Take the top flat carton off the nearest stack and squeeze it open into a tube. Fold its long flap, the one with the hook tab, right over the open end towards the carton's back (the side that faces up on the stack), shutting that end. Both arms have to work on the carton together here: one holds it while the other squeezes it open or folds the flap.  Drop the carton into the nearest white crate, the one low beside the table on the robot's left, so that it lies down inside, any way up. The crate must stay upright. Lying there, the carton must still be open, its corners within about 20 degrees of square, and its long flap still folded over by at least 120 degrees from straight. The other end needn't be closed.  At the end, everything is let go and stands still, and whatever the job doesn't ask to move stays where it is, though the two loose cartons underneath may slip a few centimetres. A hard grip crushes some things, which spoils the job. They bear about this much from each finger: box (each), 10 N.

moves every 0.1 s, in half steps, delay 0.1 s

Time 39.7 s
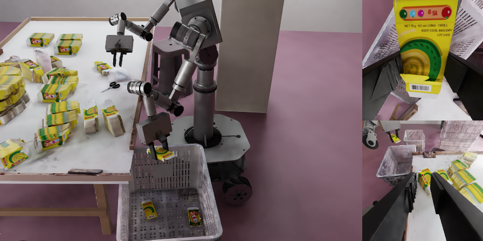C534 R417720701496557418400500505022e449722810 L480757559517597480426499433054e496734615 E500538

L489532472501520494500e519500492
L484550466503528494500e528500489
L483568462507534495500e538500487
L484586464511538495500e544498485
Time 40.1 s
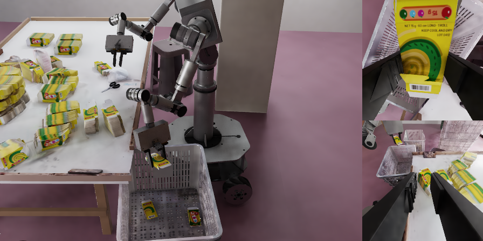C534 R417720701496557418400500505022e449722810 L476765553515596478415501447054e501734614 E500538

L492602469513540496500e550496484
L501614478514538498500e554494485
L514624488516534500500e556492485
L529626495518530502500e556490485
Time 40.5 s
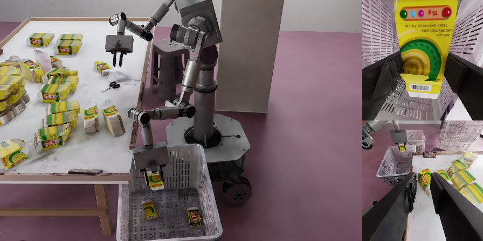C534 R417720701496557418400500505022e449722810 L473785547511598482404506472054e509733611 E500538

L544622501518524504500e556488485
L556614505515516506500e554486485
L564602506513510506500e550484486
L568588506511504505500e544484487
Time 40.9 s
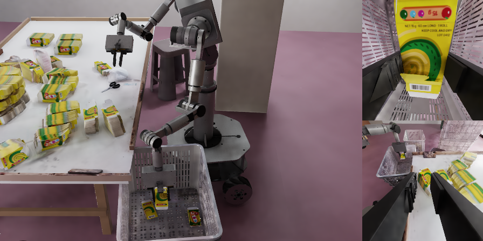C534 R417720701496557418400500505022e449722810 L480811547504600493400504491054e521731608 E500538

L568572504507502505500e540486489
L560554501503500504500e533488492
L550538500e523490495
L530520500e513494496
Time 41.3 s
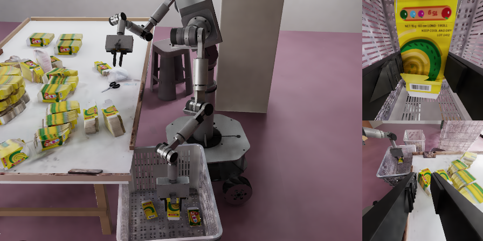C534 R417720701496557418400500505022e449722810 L494827547499600498400499494054e529728605 E500538

L512506499e502498496
hold
hold
hold
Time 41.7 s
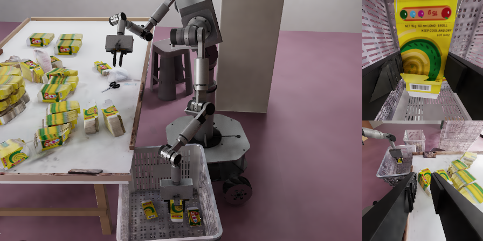C534 R417720701496557418400500505022e449722810 L496829547500600498400500494054e531727605 E500538

hold
L500500500502498500518
L500500500502498500518
L500500500500500500505
hold
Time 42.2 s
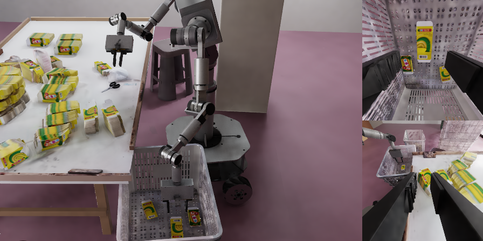C534 R417720701496557418400500505022e449722810 L497830548500600499400500493072e531727605 E500538

hold
hold
hold
hold
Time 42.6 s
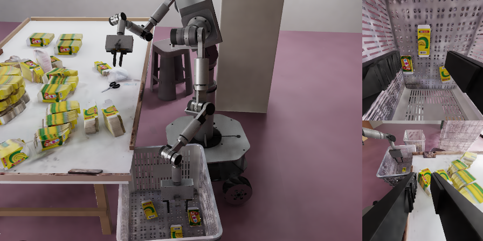C534 R417720701496557418400500505022e449722810 L497830548500600499400500493072e530727605 E500538

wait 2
L490494501e496502501
L466472500498502498500e483508504
L438444498495502495500e469514508
L422418496493498493500e456518513
L422398492489494493500e448518514
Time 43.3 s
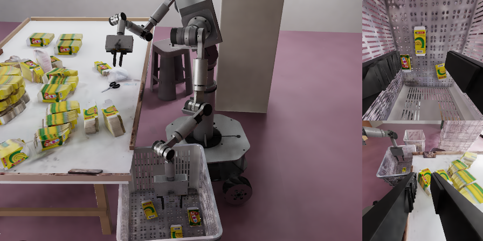C534 R417720701496557418400500505022e449722810 L490821548504600498400504493072e526729606 E500538

L432390494485488494500e448518516
L448394496484484496500e452514516
L466412498486484496500e460510511
L482444500492488499500e473504507
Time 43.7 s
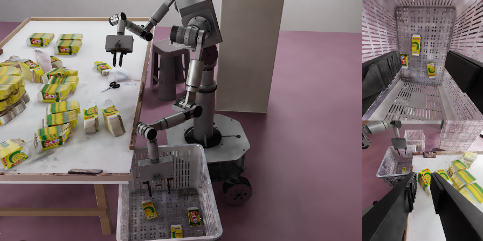C534 R417720701496557418400500505022e449722810 L478799546510599488402508483072e517732609 E500538

L490480501e490502503
L496496500
hold
hold
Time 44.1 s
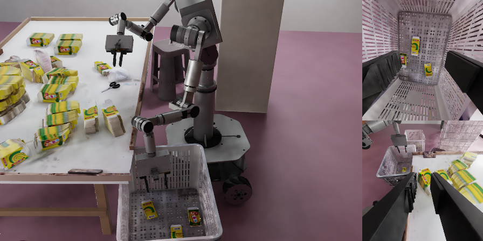C534 R417720701496557418400500505022e449722810 L475793546510598486402507480072e514732609 E500538

hold
hold
hold
hold
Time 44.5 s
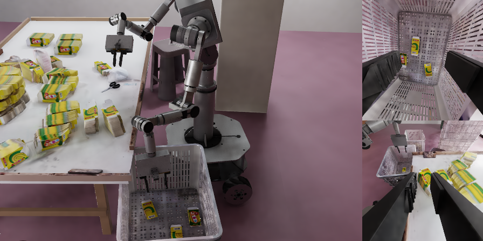C534 R417720701496557418400500505022e449722810 L475793546510598486402507480072e514732609 E500538

hold
hold
hold
hold
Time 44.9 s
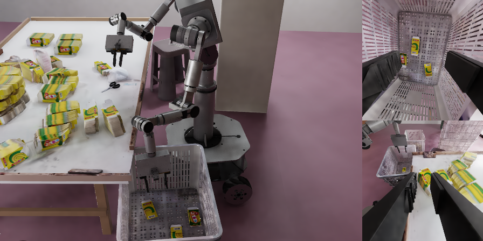C534 R417720701496557418400500505022e449722810 L475793546510598486402507480072e514732609 E500538

hold
hold
hold
